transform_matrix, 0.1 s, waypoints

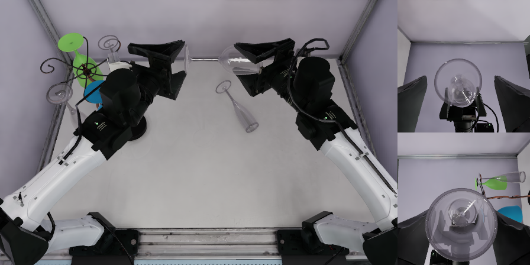R 334 -86 428, 84 54 -3, -3 -2 -100, 68. L 330 64 432, 93 -37 -3, 2 -2 100, 90. Camera -184 2 958, 51 2 -86, 0 -100 -3
right matrix: 0.538 -0.029 0.843 0.334 -0.843 -0.018 0.537 -0.086 -0.001 -0.999 -0.034 0.428; gripper: 0.068
left matrix: 0.369 0.021 0.929 0.330 0.929 -0.020 -0.369 0.064 0.011 1.000 -0.027 0.432; gripper: 0.090

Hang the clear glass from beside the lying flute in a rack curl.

right matrix: 0.578 -0.019 0.815 0.323 -0.816 -0.019 0.578 -0.070 0.004 -1.000 -0.027 0.430; gripper: 0.057
left matrix: 0.375 0.013 0.927 0.330 0.927 -0.015 -0.375 0.064 0.009 1.000 -0.018 0.430
